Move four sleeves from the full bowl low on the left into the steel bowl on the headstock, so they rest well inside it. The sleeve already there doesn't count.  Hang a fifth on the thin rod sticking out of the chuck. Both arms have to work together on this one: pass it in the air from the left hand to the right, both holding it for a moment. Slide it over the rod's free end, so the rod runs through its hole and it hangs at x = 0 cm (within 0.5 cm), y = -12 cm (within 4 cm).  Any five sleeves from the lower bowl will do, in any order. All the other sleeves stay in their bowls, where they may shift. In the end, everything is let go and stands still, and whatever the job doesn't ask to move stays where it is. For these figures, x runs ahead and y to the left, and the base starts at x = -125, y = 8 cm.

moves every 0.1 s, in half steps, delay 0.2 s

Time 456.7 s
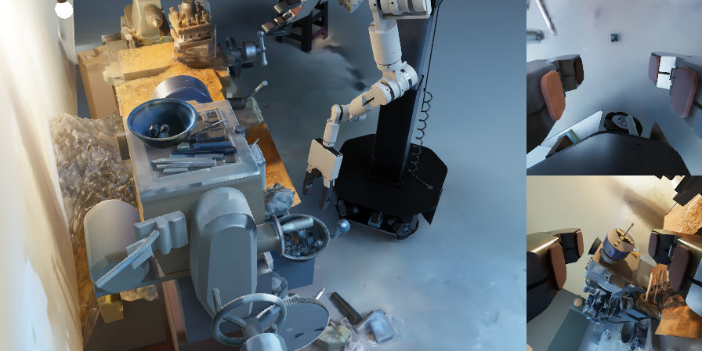C543 R514811819434492425461589525101e660804937 L562993746486598488443502582101e612825712 E510562

R498500501 L499506498
L502506499
L500506500
R498498499 L498506501501498502500
L498504501
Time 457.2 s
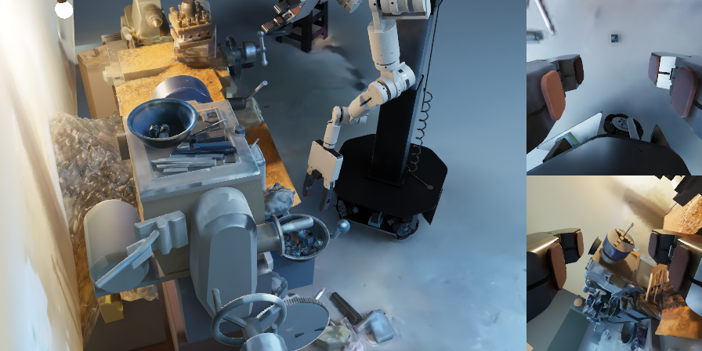C543 R514811818434492425461589525101e659804937 L562995745485598488443502582101e610825712 E510562

L502504499e486500495
L500504500e484500496
L498504501
R498500501 L499504498
L500504500
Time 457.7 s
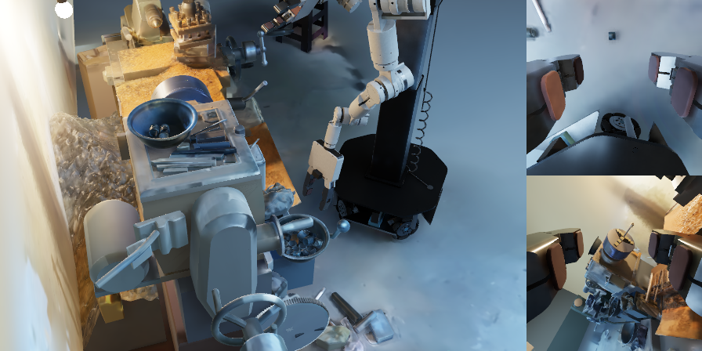C543 R514811818434492425461589525101e659804937 L562996746485598488442501582101e608825713 E510562

L500504500499500502500
L500504500
R498500499 L501506502
L498504501
Le490500494
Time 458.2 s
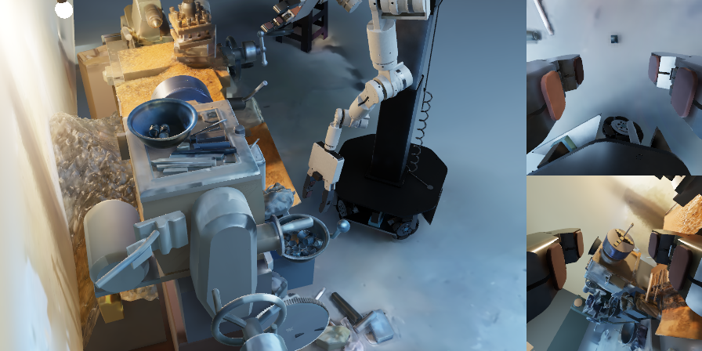C543 R514811818434492425461589525101e659803937 L562997745483598487442501582101e607825714 E510562

Le492500494
hold
hold
hold
hold
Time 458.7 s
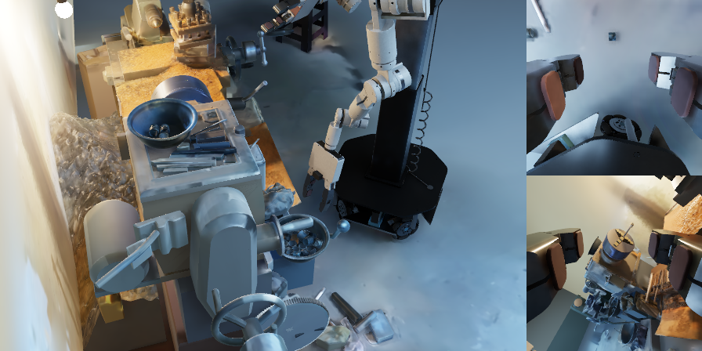C543 R513811818434492425461589525101e659803936 L562998747484598488442500582101e605825714 E510562

hold
Le474500486
Le446498475
Le435494480
L497500497e430492485
L493500483e479498491
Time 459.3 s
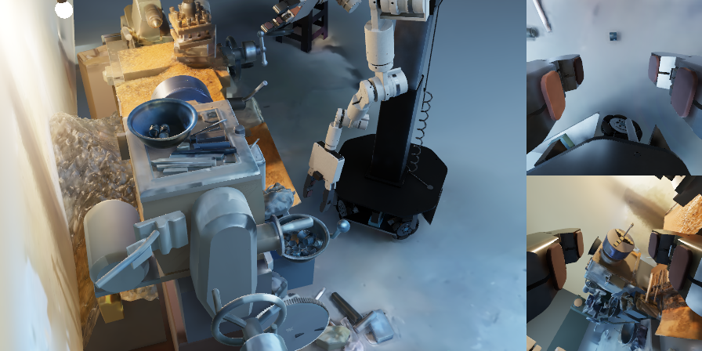C543 R513811818434492425461589525101e659803936 L563998747484598488443501582101e600825712 E510562

L496502470498494501500e472496489
L502504468498488501500e487498489
L490500478e470494496
L504502491499492498500e498500499
L497500490e486498495
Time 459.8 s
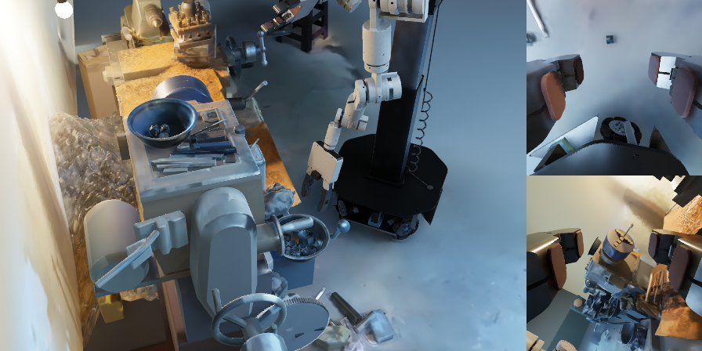C543 R513811818434492425461589525101e659803936 L562998747483598488441500581101e595825711 E510562

L505500503e503500497
Le489498497
L505500497e507500496
Le491498496
L506500498e508500498
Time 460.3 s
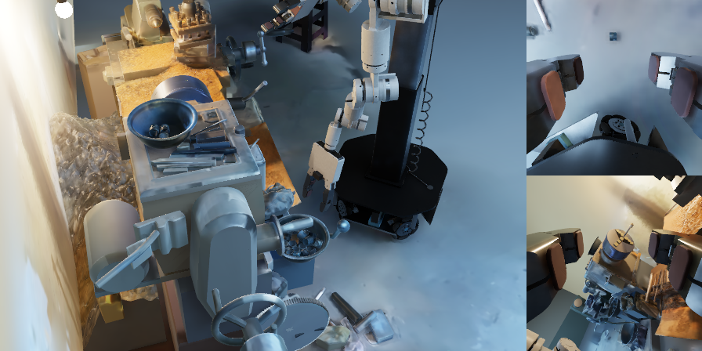C543 R513811818434492425461589525101e659803936 L561998747483598488443500582101e593824711 E510562

Le491498496
L507502496e510502497
L495500497e493498496
Le508500498
Le493498498
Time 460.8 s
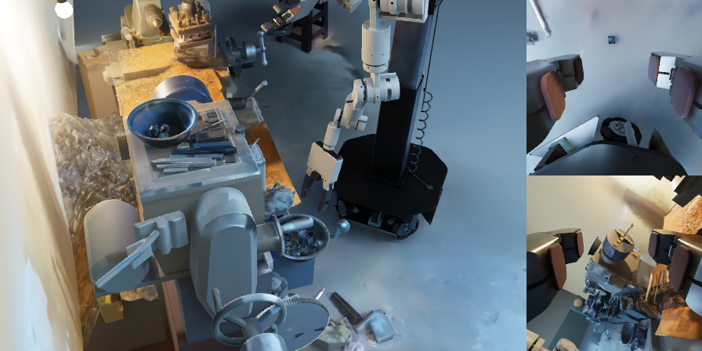C543 R513811818434492425461589525101e659803936 L561998746484598487442501581101e593824711 E510562

L505500497e510502497
L496498499e491498496
Le508500498
Le491498498
Le508500500
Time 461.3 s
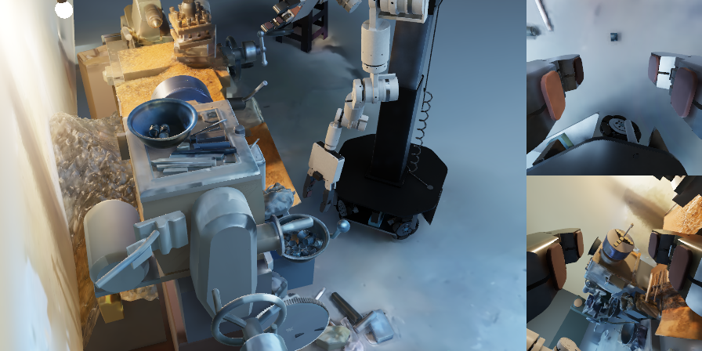C543 R513811818434492425461589525101e659803936 L561998746483598487442501581101e593824711 E510562

L496500499e493498496
L505502497e510502499
Le492498494
L504500499e510500497
L497500497e493498496
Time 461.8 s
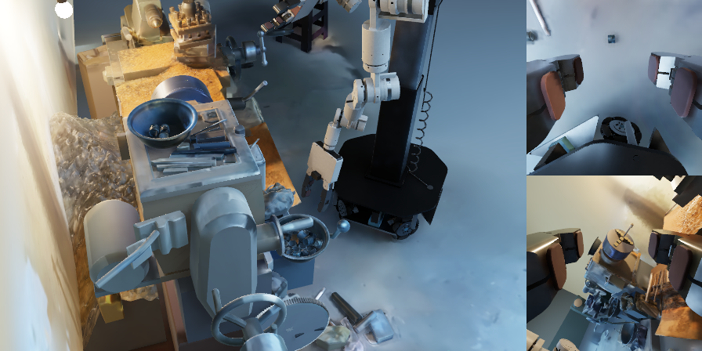C543 R513811818434492425461589525101e659803936 L563998746484598487441501581101e593824711 E510562

L504500499e508500498
L494498502e491498496
Le508500498
Le493498496
Le508500498
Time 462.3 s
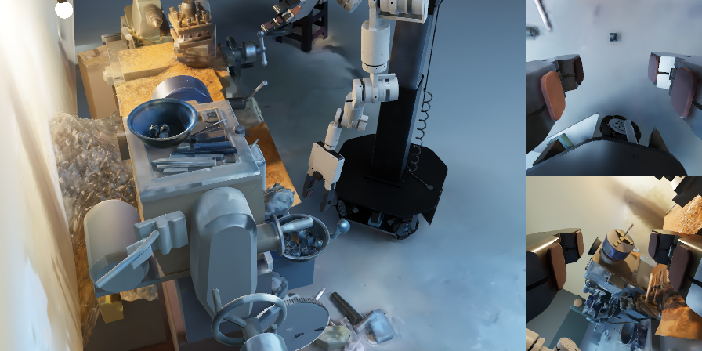C543 R513811819434492425461589525101e659803936 L562998746483598488442501581101e593824711 E510562

L497500495e493498496
Le510502497
L494498502e493498496
L505500503e508500498
L496498499e490498494
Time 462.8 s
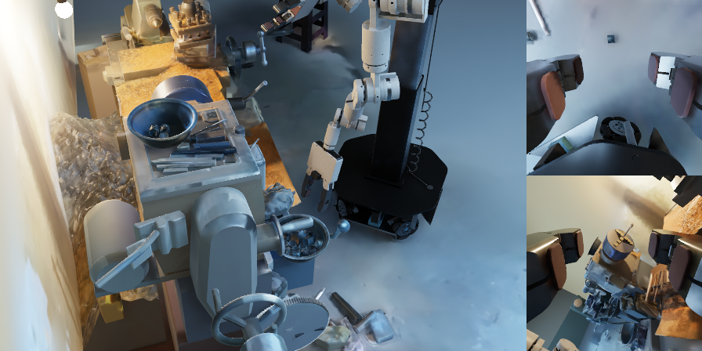C543 R513811819434492425461589525101e659803936 L562998746484598487441501581101e593824711 E510562

Le510500497
Le493498496
L505502497e510502497
L496500499e491498496
L506500498e510502497
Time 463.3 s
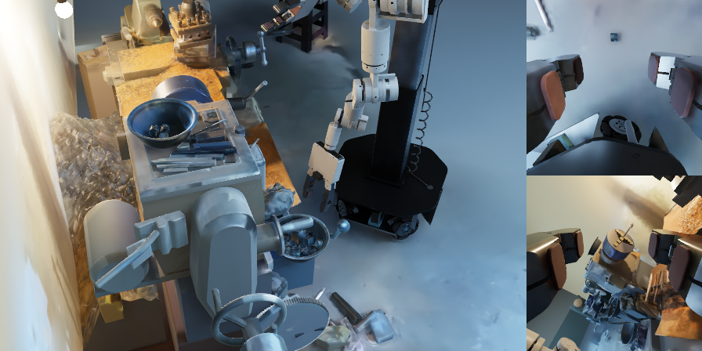C543 R513811819434492425461589525101e659803936 L561998746483598487442501581101e593824711 E510562

L497498503e493498496
L505502495e510502497
L494498500e491498496
L500500494e507500496
L499500504e493498498
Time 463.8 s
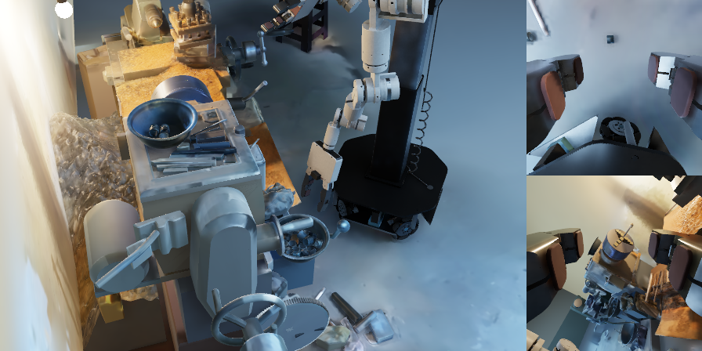C543 R513811819434492425461589525101e659803936 L563998747484598487441501581101e593824711 E510562

L500500494e507500496
Le493498496
L506500498e510502497
Le491498498
Le508500498
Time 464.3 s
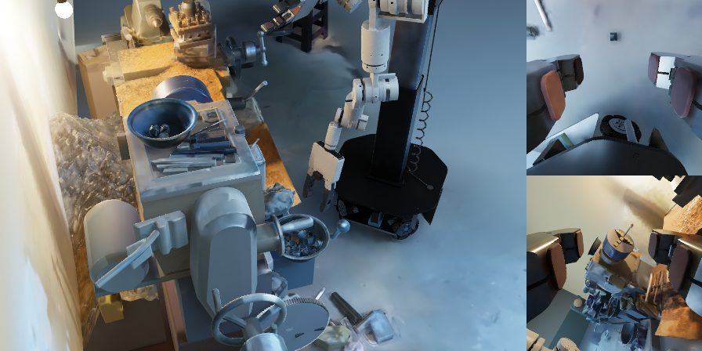C543 R513811819434492425461589525101e659803936 L560998746483598487443501582101e593824711 E510562

L494500500e491498496
Le508500500
L497498497e492498494
L507500496e511502495
Le493498496
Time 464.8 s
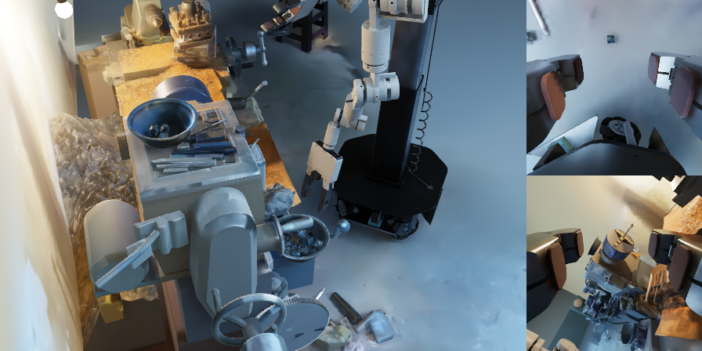C543 R513811819434492425461589525101e659803936 L561998747483598487442501582101e593824711 E510562

hold
hold
hold
hold
hold
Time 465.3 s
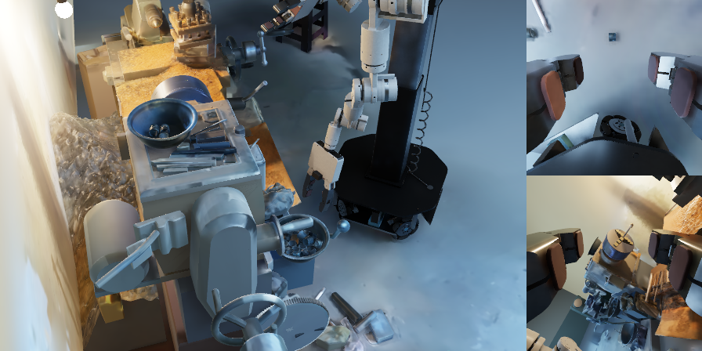C543 R513811819434492425461589525101e659803936 L562998747484598488442501581101e592824711 E510562

hold
hold
hold
hold
L495510497
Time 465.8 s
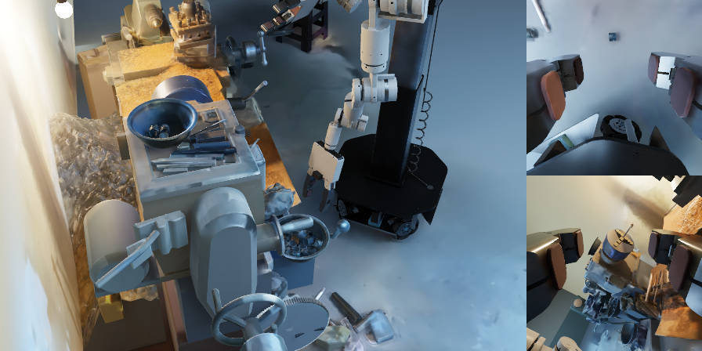C543 R513811819434492425461589525101e659803936 L562998747484598488442501582101e592824711 E510562

L492522494499500502500
L490524492
L491522496e515498548
L488522493499500502500e512494561
L497524490
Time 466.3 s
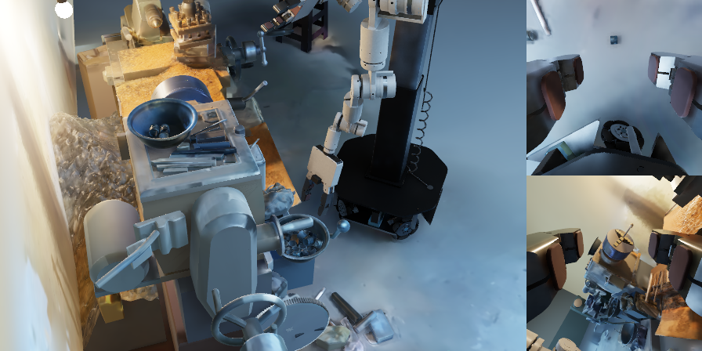C543 R513811819434492425461589525101e659804937 L559999744482597487443500582101e591824719 E510562

L492524494
L484520494497502503500e492512533
L488526495e497524519
L492528494
R500496500 L490528492499500502500
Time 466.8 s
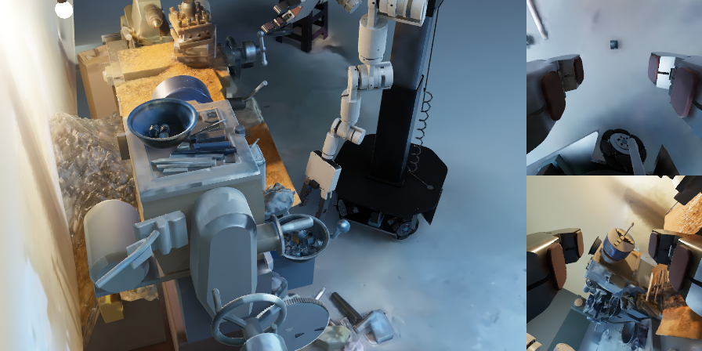C543 R514812818434492425461589525101e659806937 L557999742480597485442501581101e591825731 E510562

R500494500 L490526492
R500492500 L492526492
R502490499 L490526492499498502500
R502490499 L489528490
R500490500 L490528492
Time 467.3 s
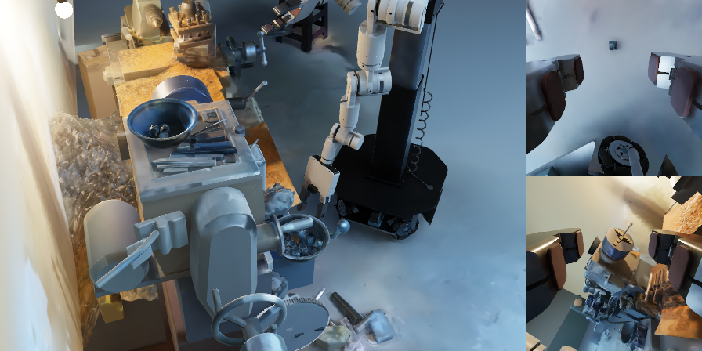C543 R514813818434492425461589525101e659811939 L556999742480597485441501581101e590831732 E510562

R500490500 L490526492499500502500
R501490502 L490526492
R501490502 L490528492499500502500
R500488500 L489526490
R502490499 L492528492499500502500
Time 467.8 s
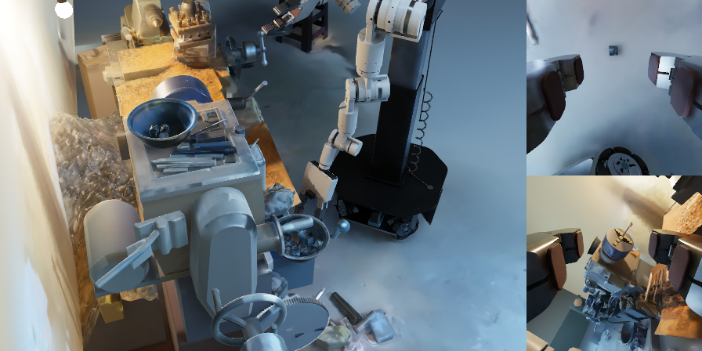C543 R514813818434492425461589525101e658817941 L552999739478596483441500581101e590839731 E510562

R502488499 L490528492
R500490500 L490528492499500502500
R500490500 L490526492
R500488500 L490526492499500502500
R500488500 L490526492
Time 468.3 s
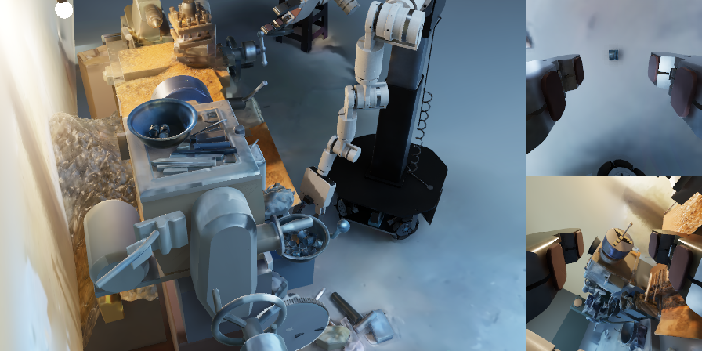C543 R514813818434492425461589525101e657823943 L550999737476595482441500581101e589846731 E510562

R502490499 L492528492498500501500
R502490499 L491526490
R500490500 L490526492499500502500
R500488500 L489526490
R500488500 L490528492499498502500
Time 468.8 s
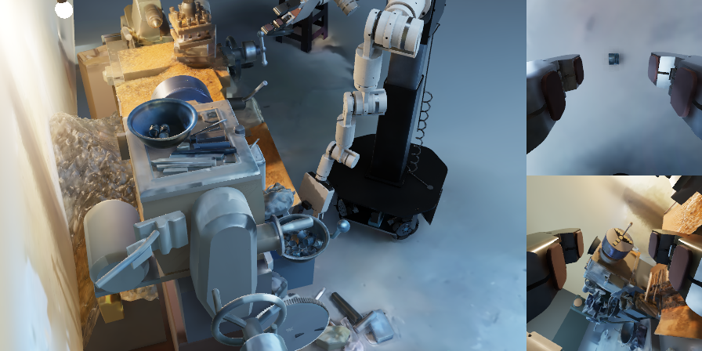C543 R514813818434492425461589525101e656827945 L548999735474595481441500581101e589852730 E510562

R500490500 L490526492
R500490500 L495518495
R500490500 L495514497
R500488500 L493518496499500502500
R502490499 L492520494
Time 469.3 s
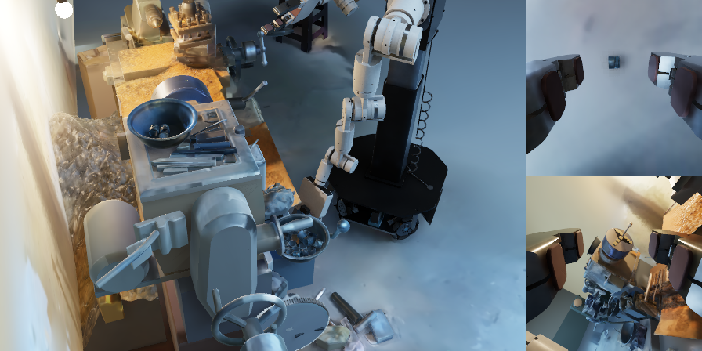C543 R513813818434492425461589525101e654831947 L546999734473594480440500580101e589859730 E510562

R500492500 L495518495
R500492500 L497516495498500501500
R500492500 L495514495
R500494500 L496512499
R500494500 L495510497
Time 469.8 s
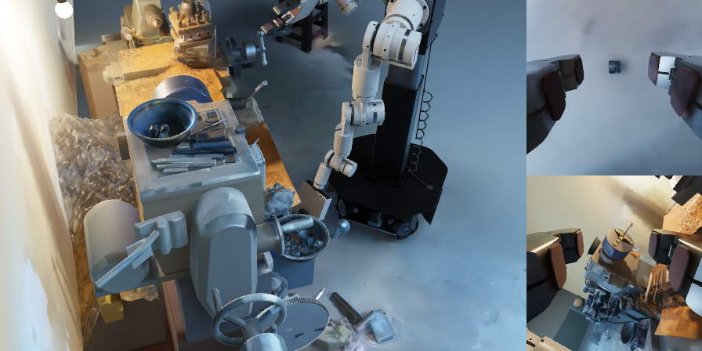C543 R513813818434492425461589525101e653833948 L544999732472594479440500580101e588863730 E510562

R500494500 L497510497
R500494500 L497510497499500502500
R500496500 L497508497
L498508499
R500496500 L497508497
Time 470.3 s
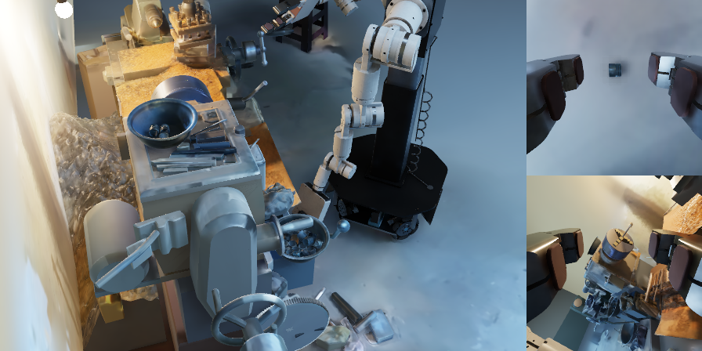C543 R513812818434492425461589525101e652835949 L543999731471593478440500580101e588866730 E510562

R500496500 L498508499
L498506499
L498506499
L498506499
L497506497
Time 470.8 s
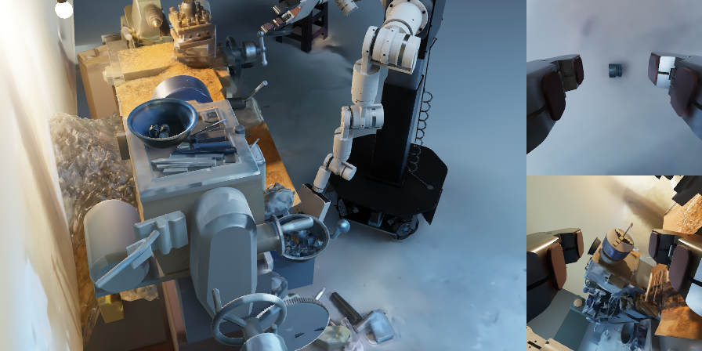C543 R513812818434492425461589525101e652836949 L542999731471593478440500580101e588867729 E510562

L498506499
L498506499
L500506500
L498504499
L498504499499500502500
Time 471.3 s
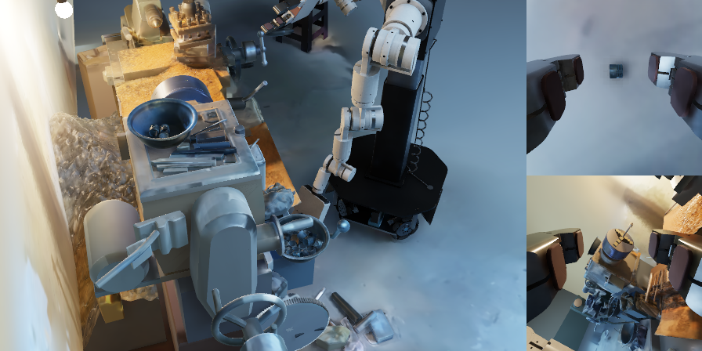C543 R513812818434492425461589525101e651836949 L542999730471593478440500580101e588869729 E510562

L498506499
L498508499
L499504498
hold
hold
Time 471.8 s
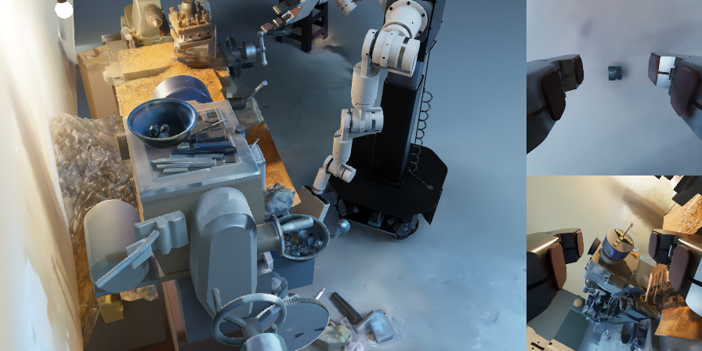C543 R513812818434492425461589525101e651837950 L541999730470593478440500580101e588870729 E510562

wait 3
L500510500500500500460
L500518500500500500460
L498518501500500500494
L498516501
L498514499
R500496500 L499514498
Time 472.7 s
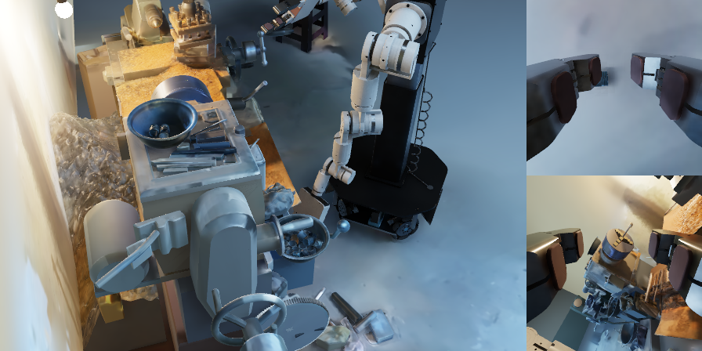C543 R513812818434492425461589525101e650839950 L541999730470593478440500580053e588873728 E510562

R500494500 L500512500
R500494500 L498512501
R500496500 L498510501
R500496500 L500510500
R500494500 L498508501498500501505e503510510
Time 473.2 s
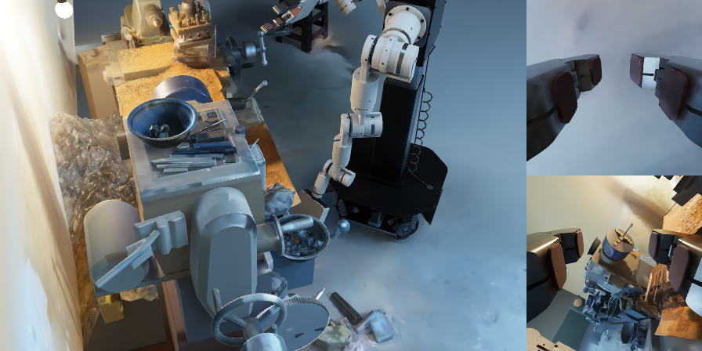C543 R513812818434492425461589525101e649840951 L541999730470593478440500580050e588876728 E510562

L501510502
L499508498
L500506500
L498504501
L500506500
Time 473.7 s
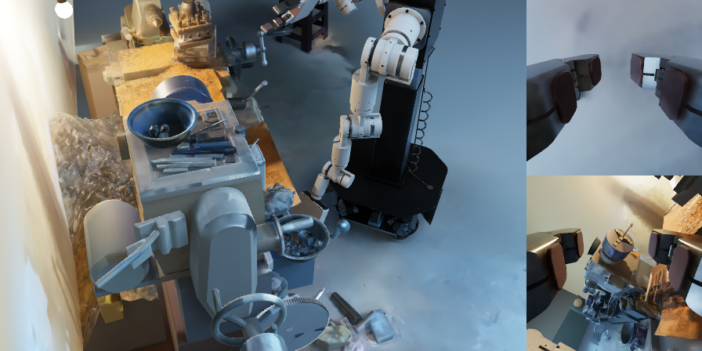C543 R513812818434492425461589525101e648841951 L540999729470593477440500580054e588878729 E510562

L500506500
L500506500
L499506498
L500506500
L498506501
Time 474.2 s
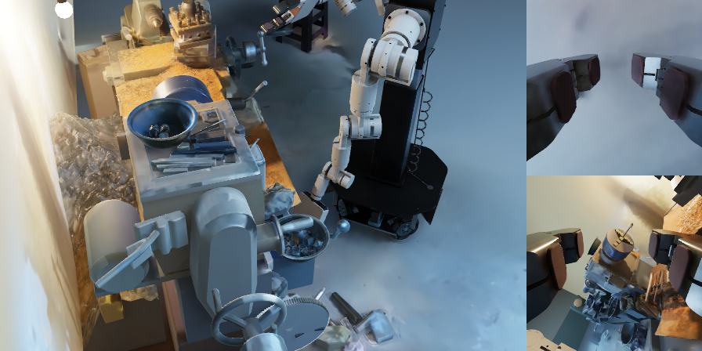C543 R513812818434492425461589525101e648841952 L541999730470593477440500580054e587879729 E510562

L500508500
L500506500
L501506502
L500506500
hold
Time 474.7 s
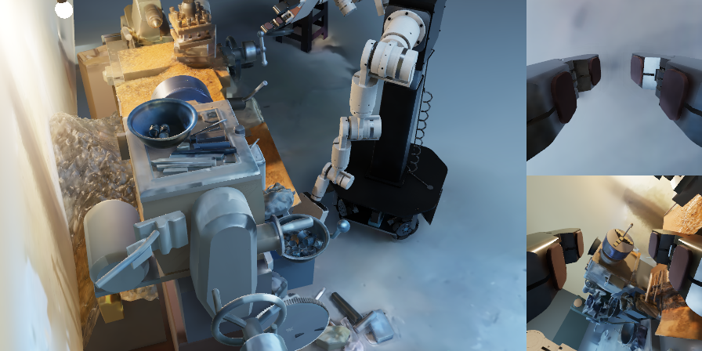C543 R513812818434492425461589525101e647842952 L541999730470593477440500580051e587880729 E510562

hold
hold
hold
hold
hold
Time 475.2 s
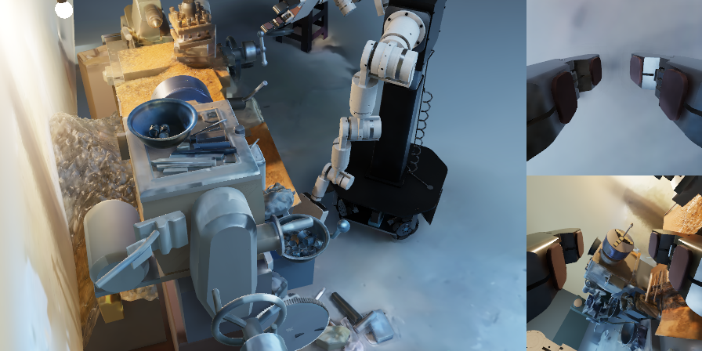C543 R513812818434492425461589525101e647842952 L541999730470593477440500580053e587881729 E510562

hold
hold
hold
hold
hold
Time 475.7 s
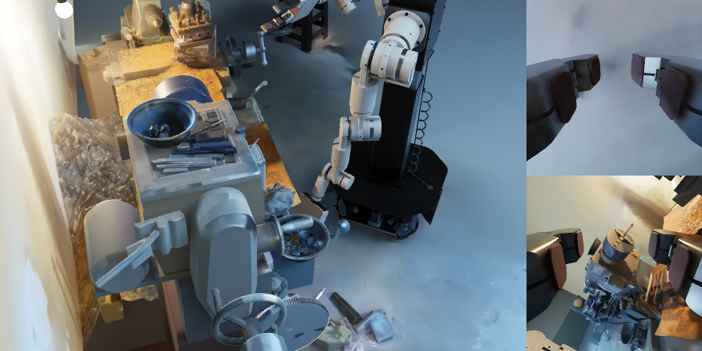C543 R513812818434492425461589525101e647842952 L541999730470593477440500580054e587881729 E510562

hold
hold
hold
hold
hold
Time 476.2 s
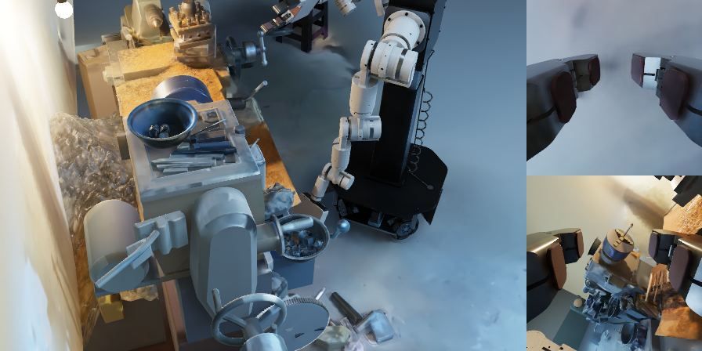C543 R513812818434492425461589525101e647842952 L541999730470593477440500580051e587881729 E510562

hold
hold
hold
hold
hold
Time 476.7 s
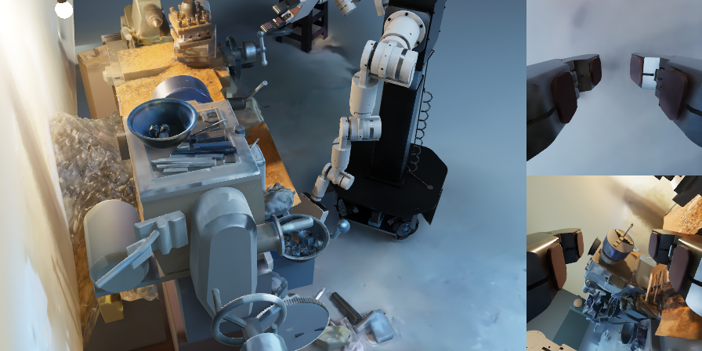C543 R513812818434492425461589525101e647842952 L541999730470593477440500580051e587881729 E510562

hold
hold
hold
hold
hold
